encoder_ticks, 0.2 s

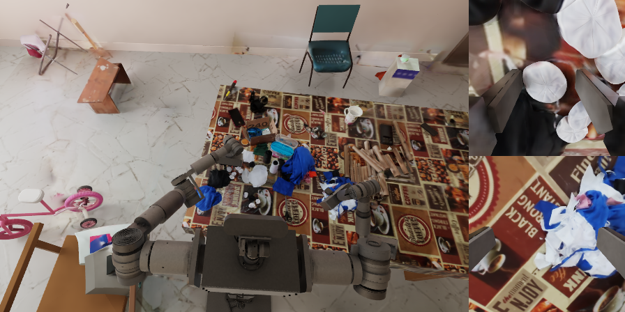R joints 126 -58 -90 -119 42 133 -20, 373 -418 130, 28 0 -96, 62 -76 18, 80. L joints -140 -106 145 -44 -32 88 -42, 587 108 13, 0 -1 -100, -11 -99 1, 41. Camera -121 45 1331, 52 3 -86, 6 -100 0
3481,1383,1027,699,2524,3565,1818,80,452,837,3698,1544,1680,3048,1569,41

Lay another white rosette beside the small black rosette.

3481,1383,1027,699,2524,3565,1818,80,450,837,3700,1550,1678,3046,1570,37
